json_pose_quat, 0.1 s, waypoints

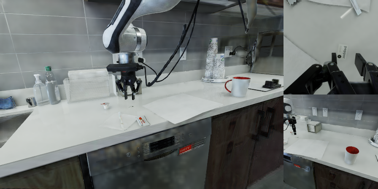R 675 219 59, -3 1 -100, 62 78 -1, 37. Camera 9 390 270, 90 -32 -28, -35 -94 -4
{"arm": {"position": [0.675, 0.219, 0.059], "rotation": [0.016, -0.330, -0.944, 0.000], "gripper": 0.037}}

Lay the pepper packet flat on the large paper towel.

{"arm": {"position": [0.680, 0.213, 0.061], "rotation": [0.001, -0.371, -0.929, 0.000], "gripper": 0.038}}
